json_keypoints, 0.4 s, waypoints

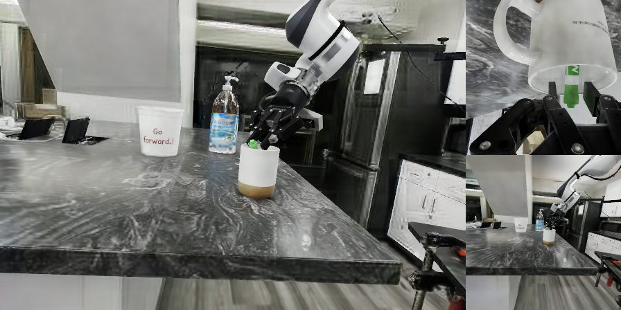R 591 -97 122, 36 63 -69, -87 49 0, 31. Camera 498 527 211, 23 -96 -19, -96 -25 9
{"arm": {"points": [547.8, -172.1, 205.1, 613.0, -109.8, 121.9, 568.3, -84.4, 121.7]}}

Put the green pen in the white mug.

{"arm": {"points": [537.7, -191.0, 254.6, 612.0, -133.9, 171.4, 549.0, -98.1, 171.3]}}
